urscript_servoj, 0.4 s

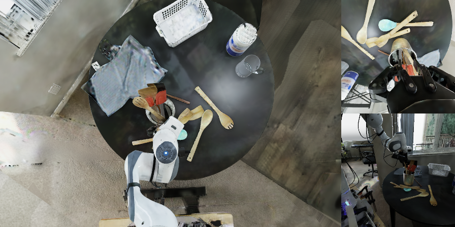R joints -3 13 1 -131 11 160 -17, 599 -22 266, 27 5 -96, -10 99 3, 39. Camera 578 -54 1390, 7 -1 -100, -5 -100 0
servoj([-0.0518, 0.2232, 0.0167, -2.2932, 0.1984, 2.7982, -0.2918])
rq_move(142)

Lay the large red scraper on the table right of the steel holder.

servoj([-0.1434, 0.4163, 0.1203, -2.1511, 0.3225, 2.9331, -0.4450])
rq_move(156)
